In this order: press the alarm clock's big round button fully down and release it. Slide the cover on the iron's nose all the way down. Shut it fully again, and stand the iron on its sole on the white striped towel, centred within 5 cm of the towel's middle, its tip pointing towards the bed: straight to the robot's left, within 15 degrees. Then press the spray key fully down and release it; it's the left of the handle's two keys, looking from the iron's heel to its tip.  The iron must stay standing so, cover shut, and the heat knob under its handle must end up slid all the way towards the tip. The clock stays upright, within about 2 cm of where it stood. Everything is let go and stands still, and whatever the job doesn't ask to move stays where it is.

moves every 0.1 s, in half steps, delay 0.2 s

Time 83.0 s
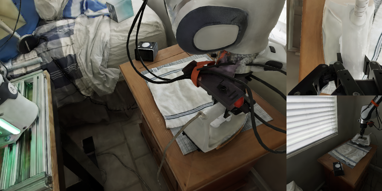C546 R540610331499600500446500584035e449472330

R481462564501438497490
R486460561501438497490
R488456560502438495490
R490454559502438495490
R490454559502438495490
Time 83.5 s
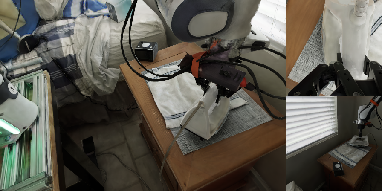C546 R537610344497600500422498562035e448471333

R490454559501438493490
R490456559501438493490
R490456561501438493490
R492456560502438495490
R493454562502438495490
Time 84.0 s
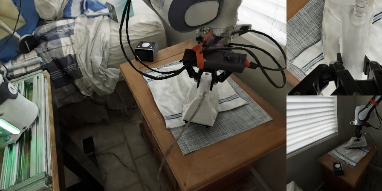C546 R534610356497600499406497533035e448470334

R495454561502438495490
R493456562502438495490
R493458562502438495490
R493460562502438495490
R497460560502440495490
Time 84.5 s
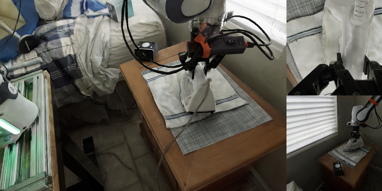C546 R532609367497600500400497503035e448470336

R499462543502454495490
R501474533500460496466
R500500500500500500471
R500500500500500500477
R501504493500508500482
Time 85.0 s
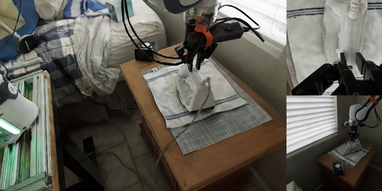C546 R530607376497600499402497480021e447469338

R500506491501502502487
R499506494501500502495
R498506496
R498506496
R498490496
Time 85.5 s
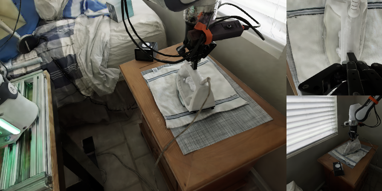C546 R530606376498600498402497482000e446468339

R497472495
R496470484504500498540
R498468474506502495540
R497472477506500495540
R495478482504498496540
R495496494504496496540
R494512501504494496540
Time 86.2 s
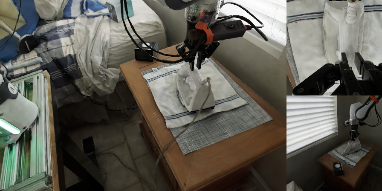C546 R530604373497600498401497485024e446467338

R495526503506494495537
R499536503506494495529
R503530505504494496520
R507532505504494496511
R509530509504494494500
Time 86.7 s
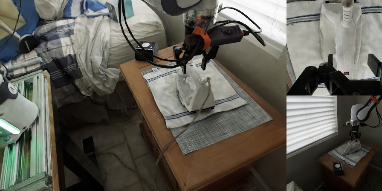C546 R528607371497600499401497486068e446468337

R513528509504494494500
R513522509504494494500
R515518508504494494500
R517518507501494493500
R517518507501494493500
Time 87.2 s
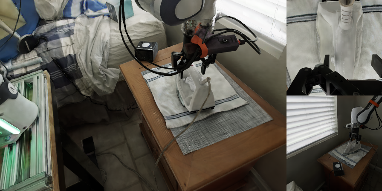C546 R527613371496600500401496486074e448470338

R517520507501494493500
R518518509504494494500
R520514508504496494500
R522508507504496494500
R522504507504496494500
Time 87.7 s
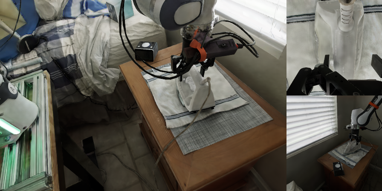C546 R527615371496600499401496485074e449472338

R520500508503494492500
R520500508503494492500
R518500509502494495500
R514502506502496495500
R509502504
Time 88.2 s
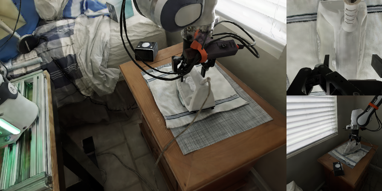C546 R528616372497600500401497485074e449472338

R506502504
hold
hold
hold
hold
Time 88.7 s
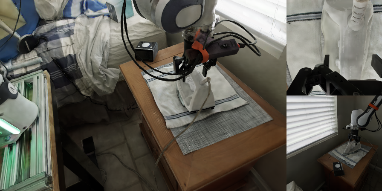C546 R529617372500600500401500483074e450473338

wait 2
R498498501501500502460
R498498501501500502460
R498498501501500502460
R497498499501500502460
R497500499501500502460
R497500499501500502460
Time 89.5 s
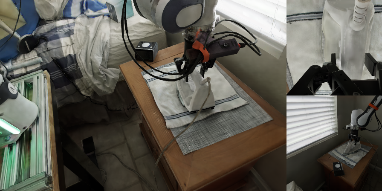C546 R530617372500600500401500483054e450473338

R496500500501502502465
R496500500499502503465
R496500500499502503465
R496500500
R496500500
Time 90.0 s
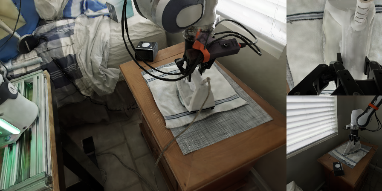C546 R530616372500600501402500483035e450473338

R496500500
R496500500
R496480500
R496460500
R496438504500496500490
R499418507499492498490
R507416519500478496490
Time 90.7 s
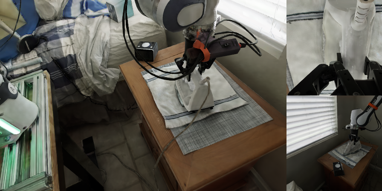C546 R530616372498600501401498483035e450473338

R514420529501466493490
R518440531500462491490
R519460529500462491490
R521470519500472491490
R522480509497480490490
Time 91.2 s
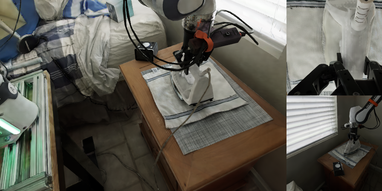C546 R528611377495600501405496470035e448471337

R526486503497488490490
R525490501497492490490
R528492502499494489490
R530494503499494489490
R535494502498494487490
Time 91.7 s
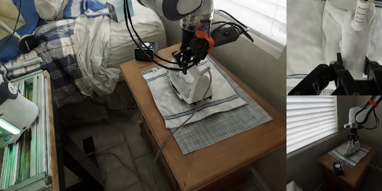C546 R526612378494600501407495463035e449472338

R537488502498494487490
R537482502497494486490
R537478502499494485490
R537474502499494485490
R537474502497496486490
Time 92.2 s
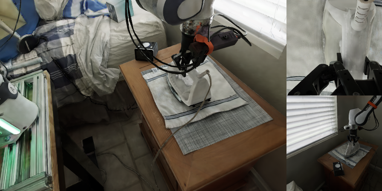C546 R526615379493600501407494463035e450473338

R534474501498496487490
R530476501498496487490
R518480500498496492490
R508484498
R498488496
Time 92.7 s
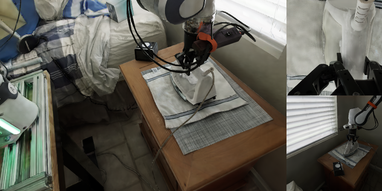C546 R530614379498600501408498461035e450474338

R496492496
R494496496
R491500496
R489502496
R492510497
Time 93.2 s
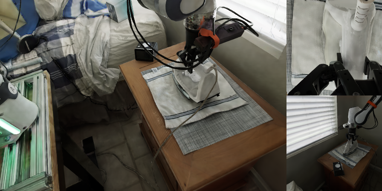C546 R531612379500600500408500460035e450473339

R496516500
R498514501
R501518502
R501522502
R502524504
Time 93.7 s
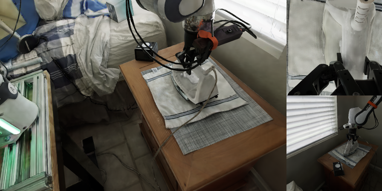C546 R530613378499600500408499460035e450473339

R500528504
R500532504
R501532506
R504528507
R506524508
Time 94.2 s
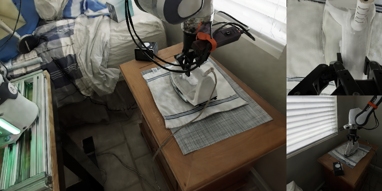C546 R529614378499600499409498460035e450473339

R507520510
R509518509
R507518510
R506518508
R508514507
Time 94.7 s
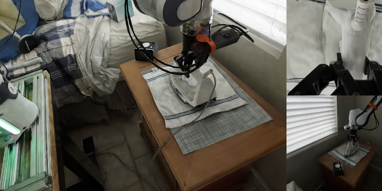C546 R529616377499600499409498459035e450473339

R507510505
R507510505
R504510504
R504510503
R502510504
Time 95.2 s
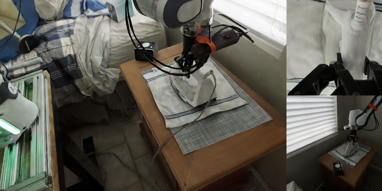C546 R529616378499600500409499460035e451474339

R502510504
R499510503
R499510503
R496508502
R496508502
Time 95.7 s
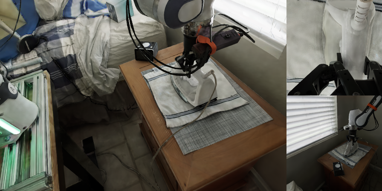C546 R530616378500600500408500460035e451475339

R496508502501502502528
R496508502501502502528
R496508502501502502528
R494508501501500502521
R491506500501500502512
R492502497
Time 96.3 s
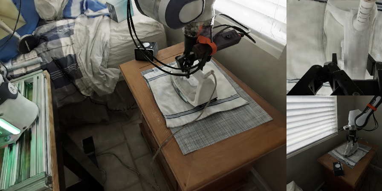C546 R531617379500600500408500461055e451475339

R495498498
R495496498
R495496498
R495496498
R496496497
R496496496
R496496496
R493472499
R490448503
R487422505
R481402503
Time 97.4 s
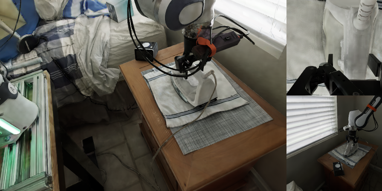C546 R530617379500600501408500461063e451475339

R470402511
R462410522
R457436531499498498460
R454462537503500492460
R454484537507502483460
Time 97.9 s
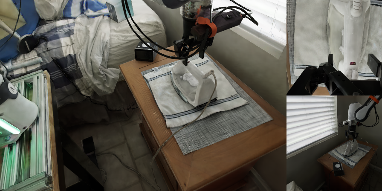C546 R530603383502600502408502461062e446467339

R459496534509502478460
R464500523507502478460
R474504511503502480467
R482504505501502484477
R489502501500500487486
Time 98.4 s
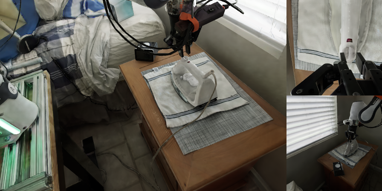C546 R524602391511599508409514461019e441463341

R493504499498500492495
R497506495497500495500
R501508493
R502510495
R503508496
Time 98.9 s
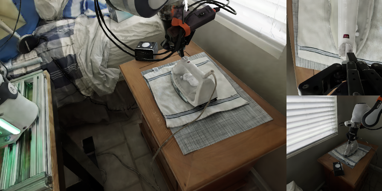C546 R521604392517598510410519461001e441462342

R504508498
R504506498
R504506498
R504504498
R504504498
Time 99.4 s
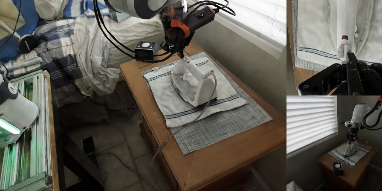C546 R521604392517598509410519461001e441462343

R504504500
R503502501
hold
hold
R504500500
